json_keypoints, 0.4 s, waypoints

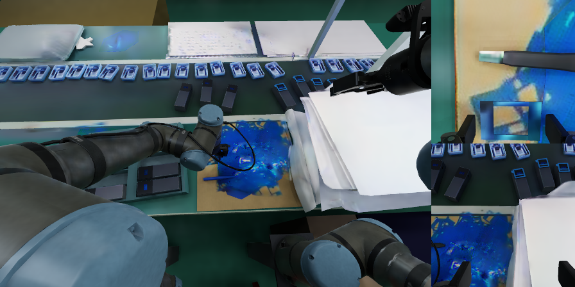R 378 -343 427, 50 1 -87, 3 -100 1, 88. L 389 0 15, -1 1 -100, 6 -100 -1, 74. Camera 72 -1 750, 47 -3 -88, -4 -100 1
{"right": {"points": [318.3, -343.8, 531.6, 376.2, -289.2, 426.9, 379.5, -396.7, 427.9]}, "left": {"points": [389.4, -0.3, 135.1, 391.3, -46.4, 14.9, 386.0, 47.1, 15.4]}}

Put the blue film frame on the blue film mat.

{"left": {"points": [389.7, 4.3, 200.8, 392.4, -48.7, 80.4, 386.3, 58.7, 81.1]}}
